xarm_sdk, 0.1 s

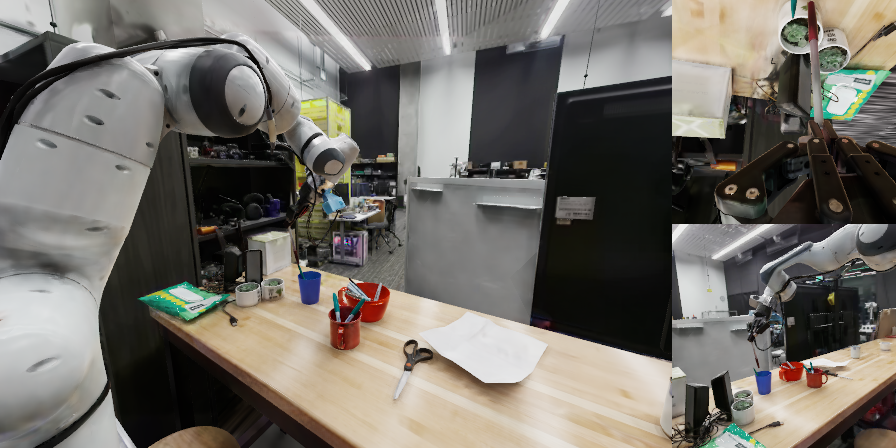R 618 215 274, -16 63 -76, -97 -25 0, 7. Camera -35 -407 447, 82 54 -19, 55 -84 -1
arm.set_servo_cartesian([617.8, 215.5, 274.4, 179.7, 40.3, -76.0])
arm.set_gripper_position(71)

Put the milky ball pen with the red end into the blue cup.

arm.set_servo_cartesian([618.5, 199.5, 232.7, 179.9, 39.8, -75.8])
arm.set_gripper_position(3)
